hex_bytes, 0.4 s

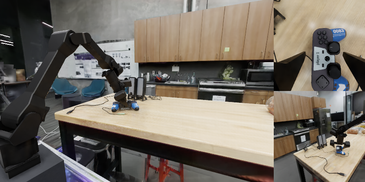R -68 199 729, 43 89 17, 15 11 -98, 86. Camera 242, 0 18 98, 100 1 0

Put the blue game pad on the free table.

7E280885680080080078B
